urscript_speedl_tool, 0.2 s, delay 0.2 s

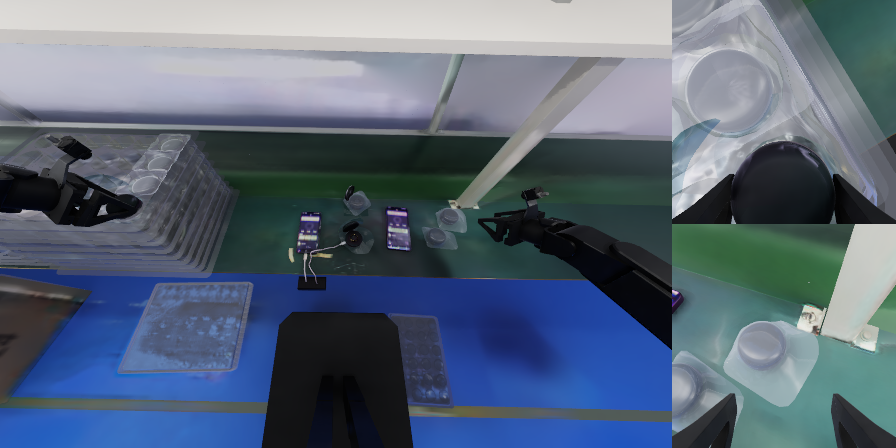R 452 460 281, -25 65 72, 94 0 33, 57. L -460 338 237, 24 88 41, 86 0 -51, 56. Base. Camera 569, 1 87 49, 100 -1 0

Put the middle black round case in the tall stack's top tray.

speedl(in_tool([0.000, 0.000, 0.000, 0.00, 0.00, 0.00]), a=5) # right
rq_move(107) # right
speedl(in_tool([-0.005, 0.001, -0.012, -0.02, -0.07, -0.04]), a=5) # left
rq_move(73) # left
set_base([0.000, 0.000, -0.01])
